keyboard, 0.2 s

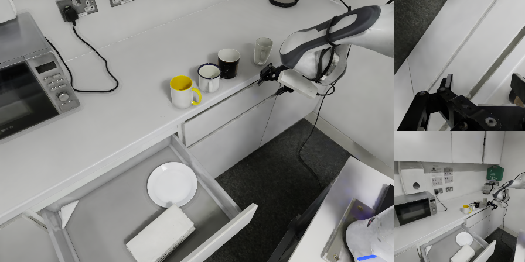R 272 667 711, -38 89 24, -89 -43 17, 82. Camera 710, 0 80 61, 100 0 0

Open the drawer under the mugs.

> d34 f23 w30 e8 j6 z3
